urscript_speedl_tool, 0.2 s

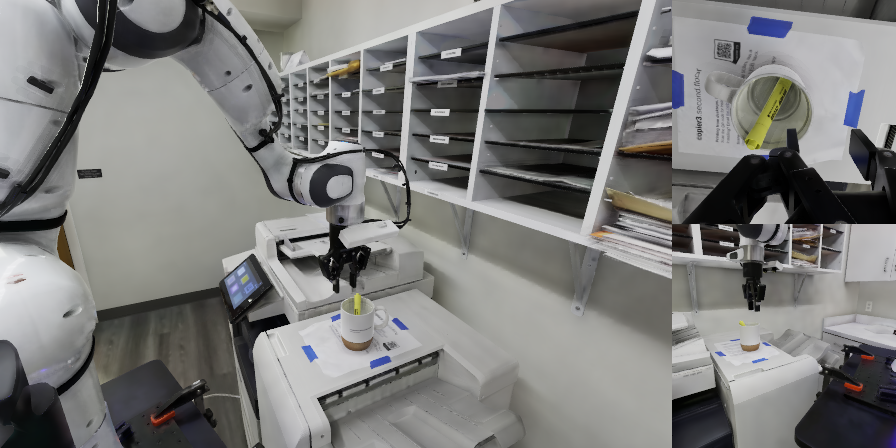R 20 405 720, 0 100 -1, -85 0 -52, 46. Camera 592, 0 32 95, 100 0 0

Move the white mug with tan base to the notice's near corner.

speedl(in_tool([0.000, -0.002, 0.000, 0.00, 0.00, 0.00]), a=5)
rq_move(123)
